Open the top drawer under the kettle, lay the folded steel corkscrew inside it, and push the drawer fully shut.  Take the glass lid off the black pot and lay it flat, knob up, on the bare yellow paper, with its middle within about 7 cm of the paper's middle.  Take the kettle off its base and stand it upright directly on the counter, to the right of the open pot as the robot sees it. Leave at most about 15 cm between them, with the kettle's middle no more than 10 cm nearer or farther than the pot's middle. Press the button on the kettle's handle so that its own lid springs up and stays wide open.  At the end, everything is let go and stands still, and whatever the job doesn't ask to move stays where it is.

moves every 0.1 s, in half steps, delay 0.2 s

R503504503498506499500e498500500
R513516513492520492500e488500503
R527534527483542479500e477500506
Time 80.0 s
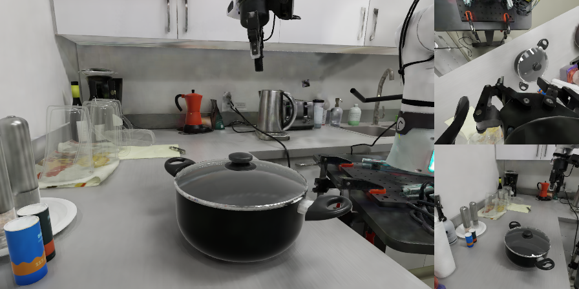C514 R524493415505595469474472408088e630387408

R545554541470568468500e461500509
R559568550457592457500e449502518
R567576558444614447500e439504529
R568574562434634439500e432508543
R563568567422648432500e429512558
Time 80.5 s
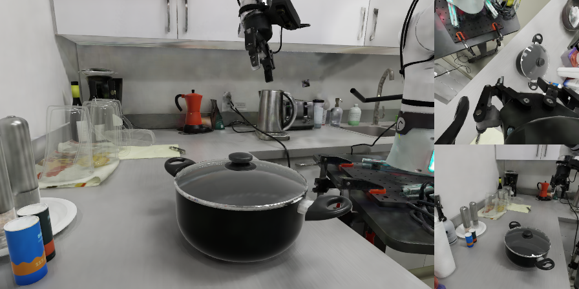C514 R530501421506589454439467428088e625388410

R555560575412658430500e433518573
R546550590401664431500e443524590
R540540610392666433500e456532603
R542534634381668442500e473538613
R550528661374666454500e496544622
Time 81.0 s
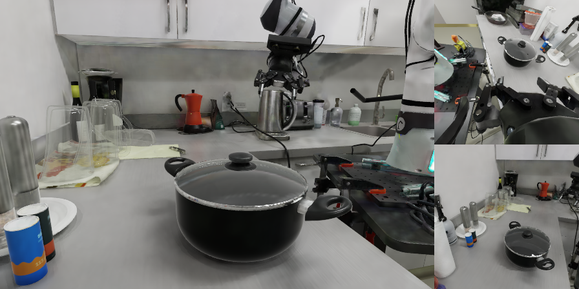C514 R543513437472557423404491528088e614390421

R568528681371664467500e517548623
R591530694375656482500e534552619
R616532695382646497500e551552609
R638534683391636509500e562552596
R654534663404622519500e569550582
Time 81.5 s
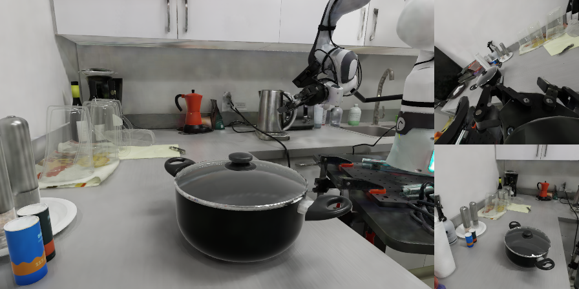C514 R556521469411521460479559578088e615398443

R657532635419608523500e569546566
R647528607436590523500e563538551
R621522576452572522500e551530535
R581510549467548518500e534520521
R541500525481528515500e517510510
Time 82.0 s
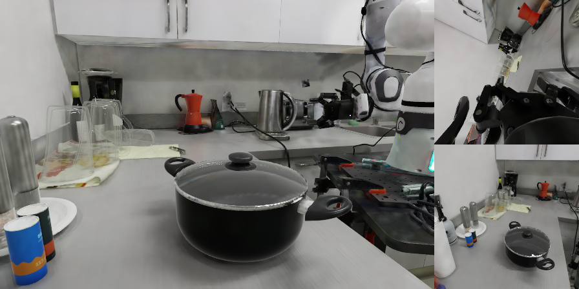C514 R585529498403509525517592535088e626407457

R513492513490514511500
R502490508496508507500
R499488506497506505500
R499488506497506505500
R499490506497506505500
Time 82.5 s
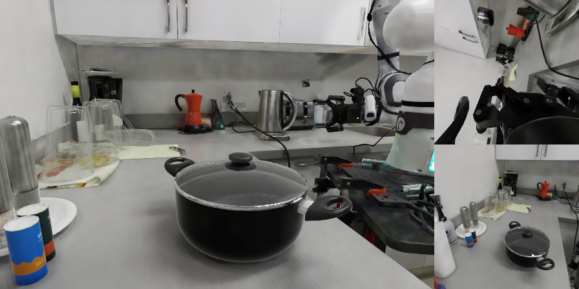C514 R593531502407507537517596524088e630410460

R499490504499506504500
R500492500
R500496498
hold
hold
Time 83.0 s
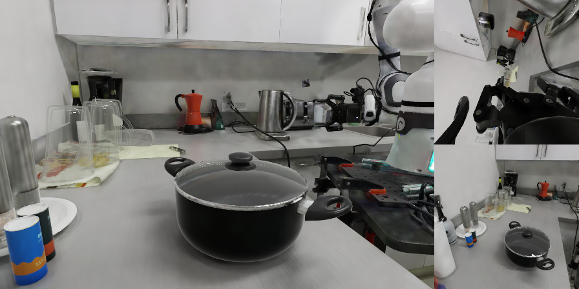C514 R593530502408506540515596522088e630410460

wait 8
R512524509490496500491
R526550516480494503491
R529558518478492503493
R536582522472488504487
R540596521469486507487
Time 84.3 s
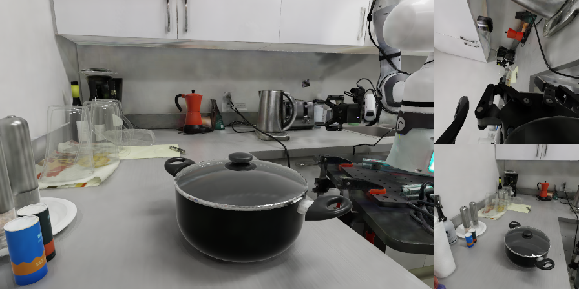C514 R594530504409506540515597518079e630411461

R544608520465484508487
R536592512471484509500
R533592511472482511487
R533596511470482511487
R537602516466482512490
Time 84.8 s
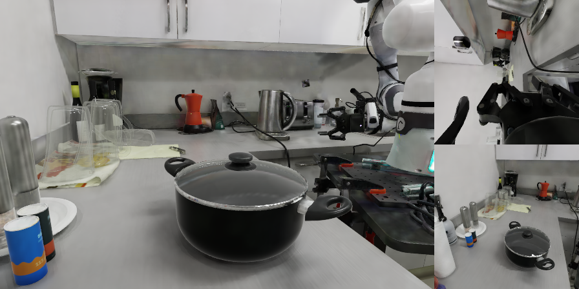C514 R601543509408511537512599502064e632421470

R529586510472482513500
R529590510472482513487
R531594509470482513487
R536602512466482514490
R529586508472484513500
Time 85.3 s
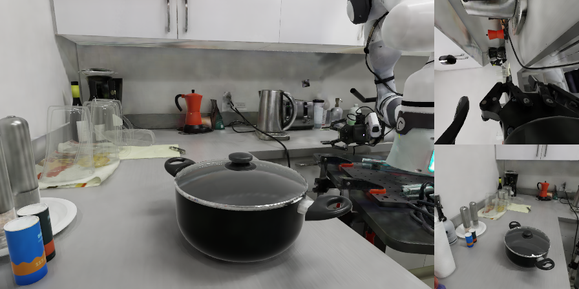C514 R608556513406513531509599486044e635435478

R529590510481488515493
R529592512489490515493
R533600517494494518495
R525582509495494515500
R524584515510502518500
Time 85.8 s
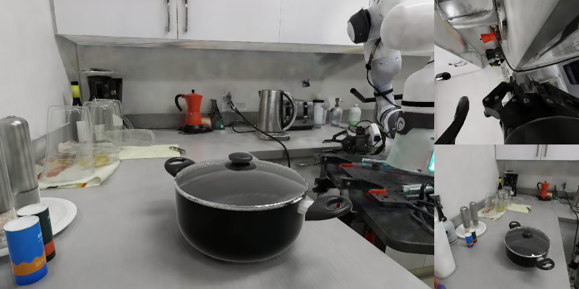C514 R614568518404512527505597475032e640449482

R522582522523510519500
R515568521523510517500
R515570519525512517500
R514566517526512516500
R512562518526512514500
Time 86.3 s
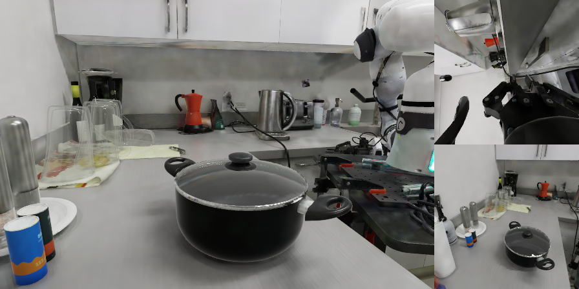C514 R619579523405503532497598482032e648465483

R510556514524510513500
R507552511521508511500
R504544507519506512500
R501540506517506510500
R499538502515506511500
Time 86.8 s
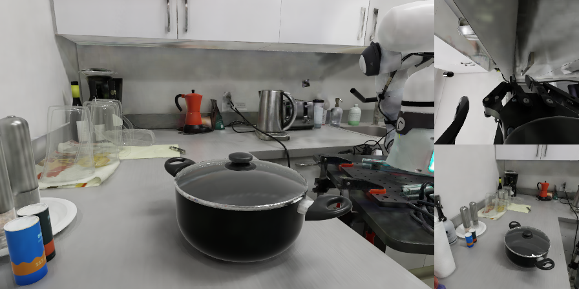C514 R623586527408494539492600496032e654477481

R498536500512506509500
R500536500512506509500e533564474
R500534498511504510500e533558474
R499530494508504508500
R495528489505500505500
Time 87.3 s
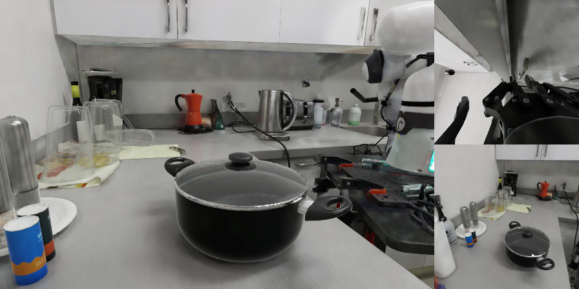C514 R624589530410489542489599503032e656484479

R492526483505498503500
R488524484
R486522483
R488522482
R490522482
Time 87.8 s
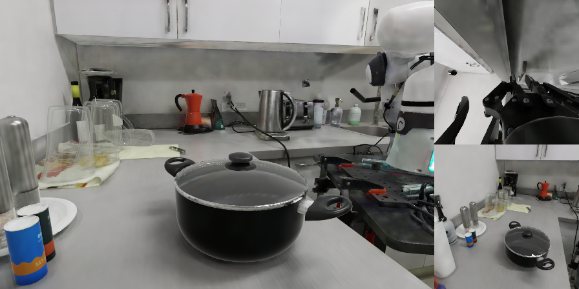C514 R625590531411486544487599506032e659487477

R495516487
R499510494
R502502500
hold
R499496502
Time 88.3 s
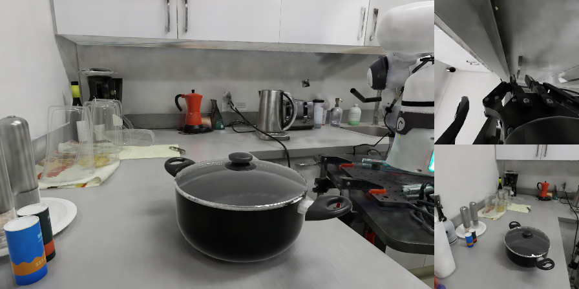C514 R624593529411484542486599507032e660490476

R498496500
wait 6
R494496499
R492492500
R492492500
R494494499
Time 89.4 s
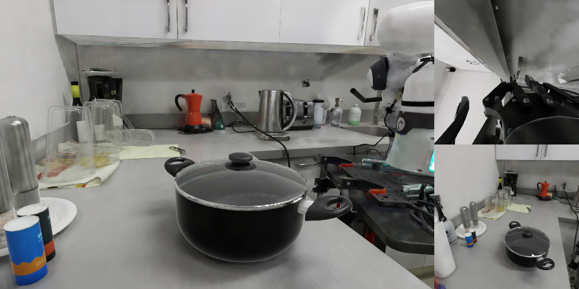C514 R624593529411484542486599507032e660490476

R488496509498502499500
R483496514496506499500
R480496519496506499500
R485496516496506499500
R490496519496508499500
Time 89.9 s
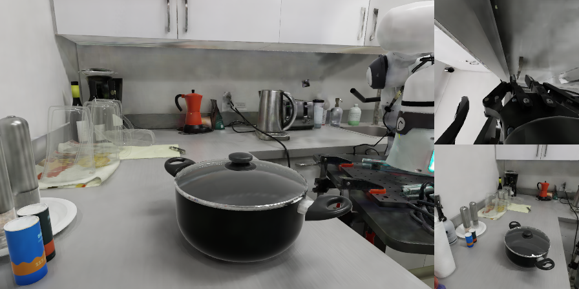C514 R622592530410485542486599507032e659489476

R492496520496510501500e503484503
R493496522496512501500e503484503
R491496525496512501500
R495494524496512501500
R503494522496512501500
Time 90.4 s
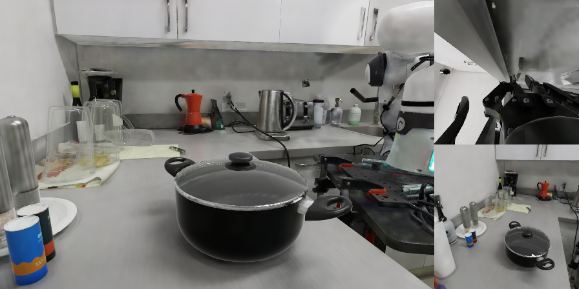C514 R618593531410486542487599505032e658488477

R508494517496512501500
R511494514497510503500
R511496514497510503500
R511496514497510503468
R511496514499510502468
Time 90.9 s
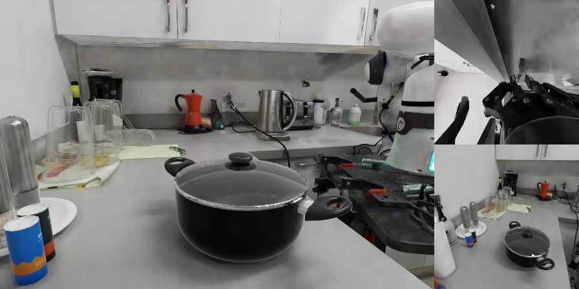C514 R617592532411487543488599505032e658486478

R509496510499508502472
R506496507498504500481
R505502505498504500490
R505502505500504500490
R505500505500502500490
